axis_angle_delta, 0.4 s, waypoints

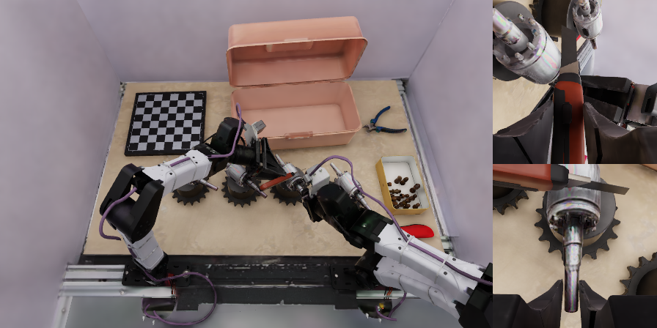R 199 -141 96, 68 39 -62, 51 -86 2, 16. L 261 -54 157, 4 -91 -42, -3 -42 91, 31. Camera -145 12 977, 47 3 -88, 2 -100 -3

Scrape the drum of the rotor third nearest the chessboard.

right position: 0.0 0.0 0.0; rotation: -0.39 -0.23 0.89 0.1; gripper: 0.0
left position: -3.6 -2.0 0.5; rotation: 0.08 0.01 -1.00 4.9; gripper: 0.0
